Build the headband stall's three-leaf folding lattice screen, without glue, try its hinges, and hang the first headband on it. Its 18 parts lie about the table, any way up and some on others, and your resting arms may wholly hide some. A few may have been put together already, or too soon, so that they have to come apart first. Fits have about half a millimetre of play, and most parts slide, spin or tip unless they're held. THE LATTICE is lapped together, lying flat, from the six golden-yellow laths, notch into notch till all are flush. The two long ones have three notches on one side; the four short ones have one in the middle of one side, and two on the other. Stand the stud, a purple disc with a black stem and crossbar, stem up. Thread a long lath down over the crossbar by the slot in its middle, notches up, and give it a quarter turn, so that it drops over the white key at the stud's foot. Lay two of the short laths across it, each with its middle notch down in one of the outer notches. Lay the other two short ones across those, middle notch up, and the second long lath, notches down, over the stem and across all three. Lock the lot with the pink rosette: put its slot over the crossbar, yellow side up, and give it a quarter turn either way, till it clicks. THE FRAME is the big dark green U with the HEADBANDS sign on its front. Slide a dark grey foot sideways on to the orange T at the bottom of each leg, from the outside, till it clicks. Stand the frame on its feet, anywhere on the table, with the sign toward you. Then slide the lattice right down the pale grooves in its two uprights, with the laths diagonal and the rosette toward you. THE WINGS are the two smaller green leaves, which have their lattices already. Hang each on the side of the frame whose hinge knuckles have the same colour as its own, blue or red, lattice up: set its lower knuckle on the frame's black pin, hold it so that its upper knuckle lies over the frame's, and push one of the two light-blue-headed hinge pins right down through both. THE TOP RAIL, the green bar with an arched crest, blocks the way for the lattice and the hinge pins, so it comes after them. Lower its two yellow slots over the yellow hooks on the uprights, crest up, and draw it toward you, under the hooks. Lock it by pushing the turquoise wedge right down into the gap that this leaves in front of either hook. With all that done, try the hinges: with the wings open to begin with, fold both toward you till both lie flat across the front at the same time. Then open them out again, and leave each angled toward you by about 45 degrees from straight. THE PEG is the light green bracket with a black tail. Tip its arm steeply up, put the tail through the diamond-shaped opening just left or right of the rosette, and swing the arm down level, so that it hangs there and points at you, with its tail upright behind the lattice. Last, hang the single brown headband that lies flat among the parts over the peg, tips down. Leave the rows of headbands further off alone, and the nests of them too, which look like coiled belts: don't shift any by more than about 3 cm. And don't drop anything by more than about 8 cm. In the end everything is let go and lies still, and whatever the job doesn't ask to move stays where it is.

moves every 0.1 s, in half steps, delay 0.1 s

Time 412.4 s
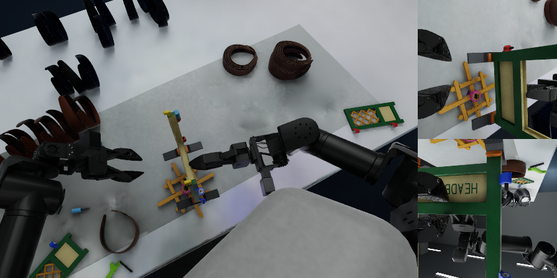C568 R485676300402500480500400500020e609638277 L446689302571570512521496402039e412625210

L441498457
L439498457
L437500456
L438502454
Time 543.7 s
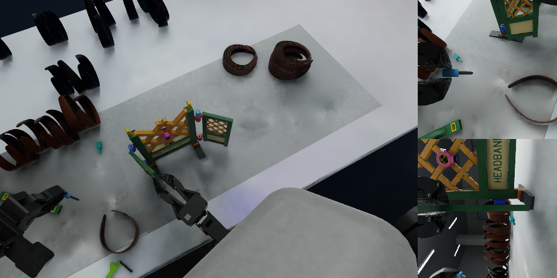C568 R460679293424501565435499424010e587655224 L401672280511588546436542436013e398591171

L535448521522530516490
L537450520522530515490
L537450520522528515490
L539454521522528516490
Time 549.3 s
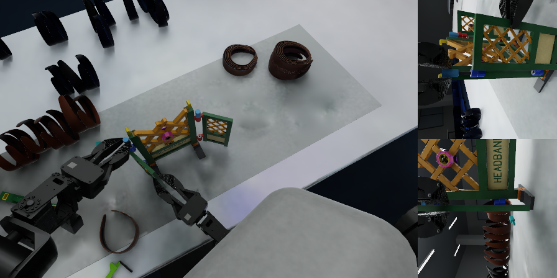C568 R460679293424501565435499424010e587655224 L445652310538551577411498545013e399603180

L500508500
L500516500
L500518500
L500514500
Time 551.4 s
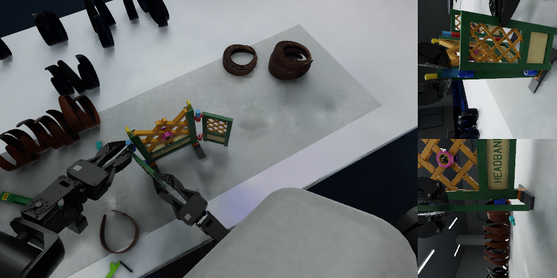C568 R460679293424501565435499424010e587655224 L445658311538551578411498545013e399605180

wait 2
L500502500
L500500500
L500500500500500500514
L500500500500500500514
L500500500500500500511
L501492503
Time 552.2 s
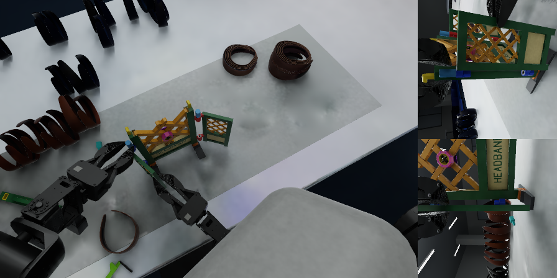C568 R460679293424501565435499424010e587655224 L445659310538552577411499545023e399605180

L501492503
L501494503
L501494503
L496490492
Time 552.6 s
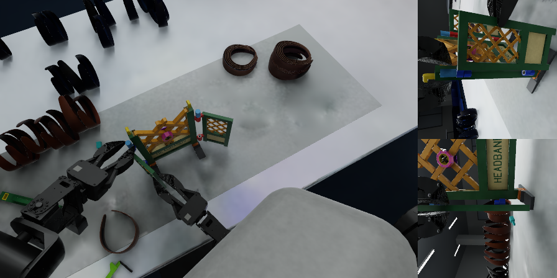C568 R460679293424501565435499424010e587655224 L445659310538551577411498545025e399604179

L492486482
L487484476
L491488478
L490488479
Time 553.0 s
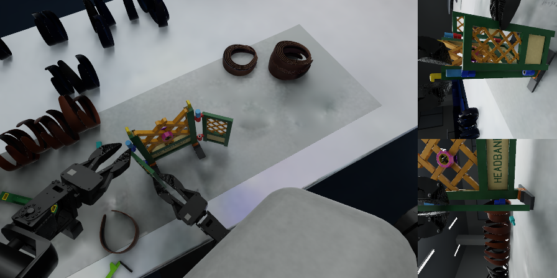C568 R460679293424501565435499424010e587655224 L444656307538551577411498545025e399601176

L489488477
L487486476
L489488479
R496500499501502498491 L483492483500500500505
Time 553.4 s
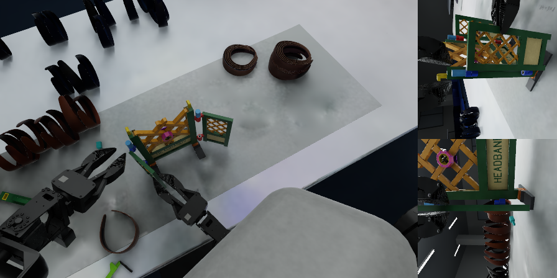C568 R460679293424501565435499424010e587655223 L442653303538551577411498545025e399596172

R495500496501506498491 L478494485498500499505
R493500495500508500491 L471496485
R493500495500508500491 L468494488
R493500495500508500491 L468496488
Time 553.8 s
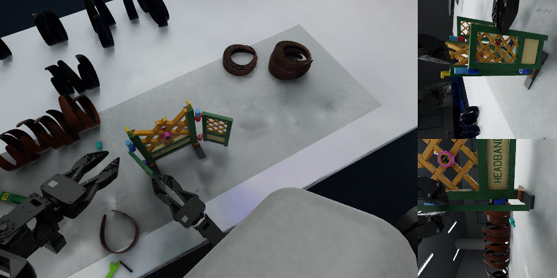C568 R459679293426501568432500426010e585655222 L438651300539551577411499545030e399592169

R493500495500508500491 L471496487
R493500495500508500491 L469496486500496500500
R493500495500508500491e490504511 L471496487
R494500494500510500491e486506514 L471502487496492499500
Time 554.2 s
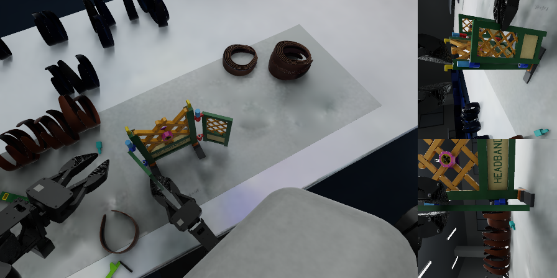C568 R458679292431501572428499431010e581654220 L432649298538550578410499544030e399588166

R489500494501512498491 L469502486494486498500
R489500494500514500491 L469500485494484498500
R489500494500514500491 L474500484494486498500
R489500494500512500491e477504515 L473500486494486498500
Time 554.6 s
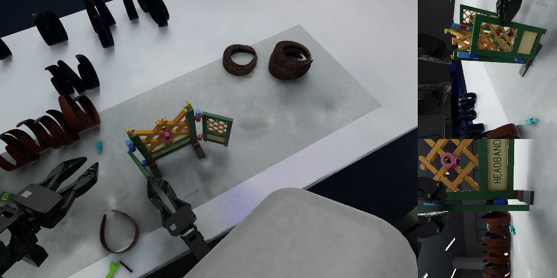C568 R456679291438502578422499438010e577655221 L426649295531552579407502536030e400583164

R489500494500512500491e478508530 L473502488494486498500
R487498495502512501491 L473504488494486500500
R487498495503512499491 L473504486494484498500
R487498495500512500491 L473502488496484499500
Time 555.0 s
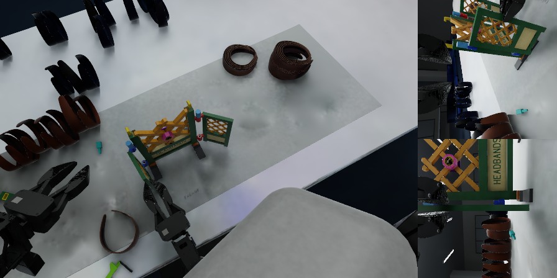C568 R455680290446502584416499446010e572656225 L421649293524555580403504525030e401580162

R487498495500512500491 L474502489496486499500
R491498497502506501530 L474504489494486498500
R494496500503500499530 L472506490494486498500
R498496499502498501525 L472506490496486499500
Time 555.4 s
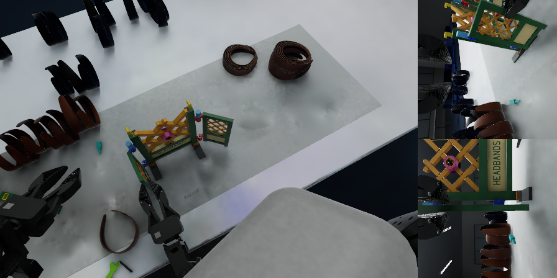C568 R453680289452502588412500452021e567657233 L415649291516557581401507515030e402577160

R498494499501498503509 L472508490496484499500
R496496499 L474508490494486498500
R491496495500496500500 L476508491494486498500e501484503
R486496493500494500500 L469508491496484499500e501484503
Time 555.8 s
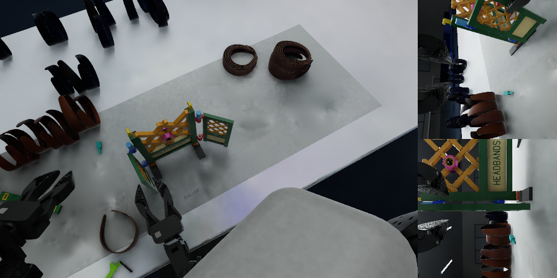C568 R453680289451502587413500451038e567657233 L410651289508559580400509504030e402576159

R484496492501492503500 L472512490496486499500
R483498494502492501500 L474514490494486498500
R483500494500492500500 L469514491494484498500
R483498494500492500500 L471514492494486498500
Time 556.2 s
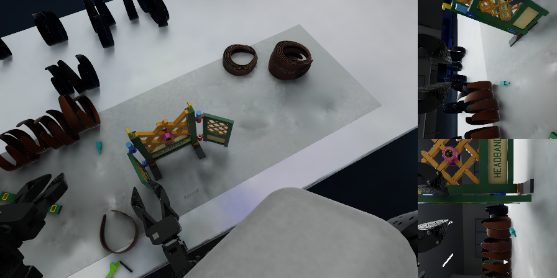C568 R450680288447501585415500447038e567657234 L404652287501562579401510493030e402574159

R486498493500492500500 L473516492494486498500
R485498495500492500500 L473518492494486498500
R483496494499492502500e498500493 L475516493496486499500
R483496494501492503500e497500490 L473516492496484499500
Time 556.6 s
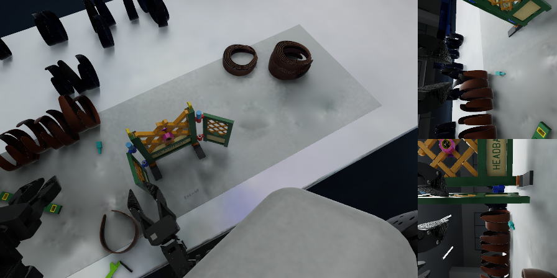C568 R447680287442502582418500442038e567657235 L399655286493564576402511483030e402575160

R492496497 L485512495496490499500
R492498499500496500500 L484514496496492499500
R485498499500494500500 L479518494497488497500
R485496501500492500500 L474518495495486496500
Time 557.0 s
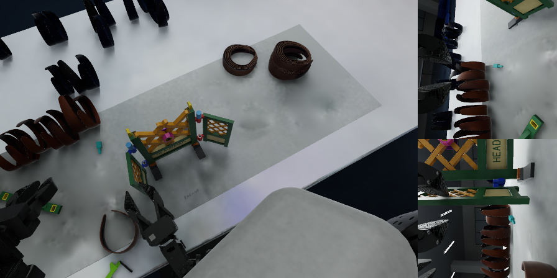C568 R444680286439502579421500439038e567657234 L395657285488566574404511474030e402576160

R483496500500492500500 L475520493494486498500
R485496499501492503500 L474518495496486499500
R490496498501494503500e498500493 L482514496496490499500
R489500500500494500500e502500490 L484516496496490499500
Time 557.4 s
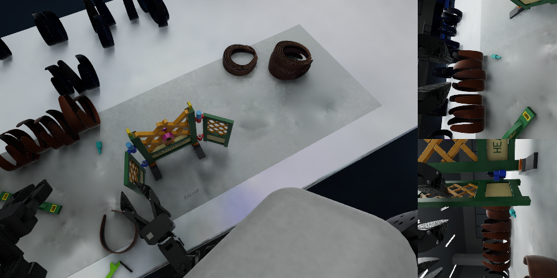C568 R441679285435501576424500435038e567657235 L390661284482569571407512465030e401578161

R489500502500494500500 L481518495497486497500
R484496503500492500500 L478520496497486497500
R483496505500492500500 L477524494494486498500
R485496505501492503500 L477524494494486498500
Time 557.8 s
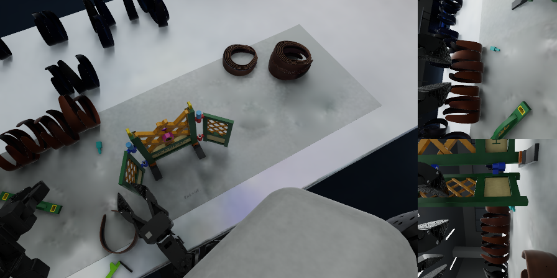C568 R438680285431502572428500431038e567657235 L386664283477571567411512456030e400580162

R490496505501494503500e499500496 L484516496496490499500
R492500505500494500500e500500494 L484516496496490499500
R490500505500494500500 L482520498497488497500
R487496506500492500500 L480524497497486497500
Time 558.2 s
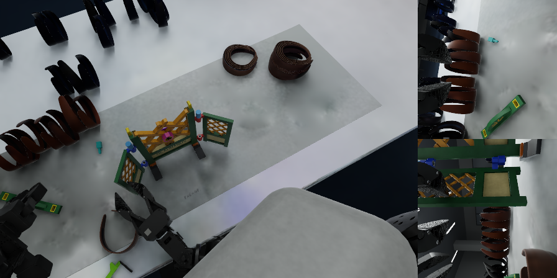C568 R436680285427502568432500427038e566657236 L382667282472573563415512449030e400584164

R485494507500492500500 L479524494496486499500
R486494510501492503500 L481526495494486498500
R489496507501494503500 L487520495497490497500
R504500501e504500482 L488518498497490497500
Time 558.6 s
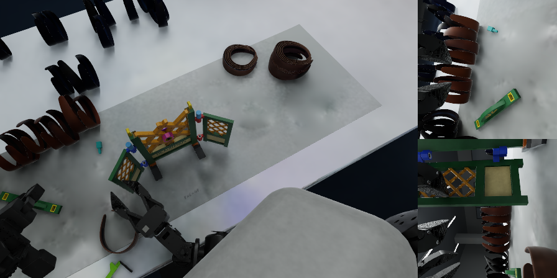C568 R433679286423502564436499423038e566657237 L378672281467575558420511441030e399588166

R514500497e511500470 L482522496496486499500
R518498496 L484524498496488499500
R515494495 L484522496496488499500
R514496497 L485522495494488498500
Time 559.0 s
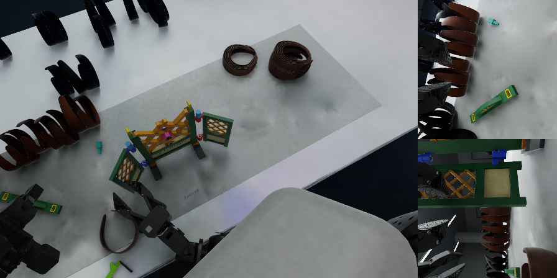C568 R435680285423502564436499423038e568657234 L375675281463576553426511434030e399591167

R514500497e510498478 L488518498497490497500
R510498495e507498475 L490514498499494497500
R510498495 L490512498498494499500
R508494495 L490514498498492499500
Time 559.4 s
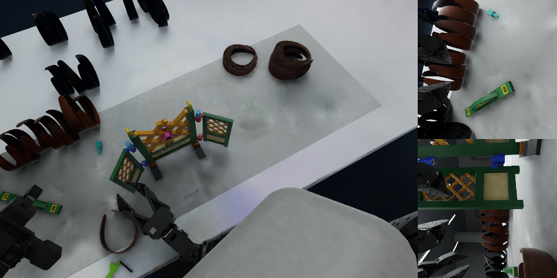C568 R437680284423502564436500423038e570657231 L372678280461578549430510429030e399594169

R508494496 L494512500498492499500
R508496496 L492512497498494499500
R506496494 L494510498499494497500
R506496494 L492510497498494499500
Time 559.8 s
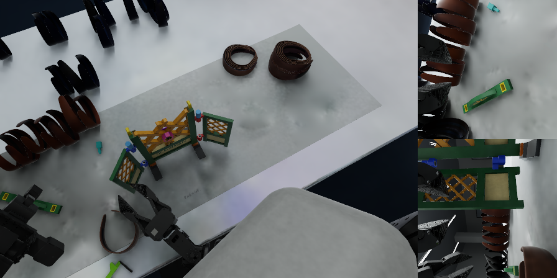C568 R439680284423502564436499423038e571657230 L371681280460579547434510426030e399596170

R506496494 L494508500498496499500
R506496496 L496508501498496499500
R506496496e503498486 L494508498
R506496496e504498484 L496508499498496499500
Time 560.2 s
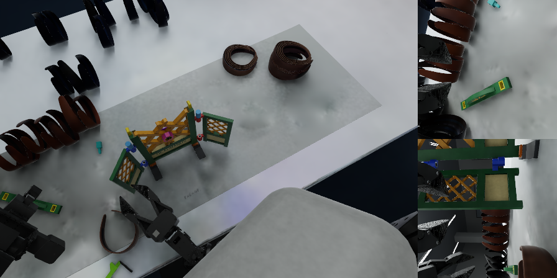C568 R440680283423502564436500423038e572657230 L370682280459579544436509424030e399598171

R505496498 L494508498498494499500e503516503
R503494497 L496508501
R503492497 L494510500499496497500
R506494496 L494510498498496499500
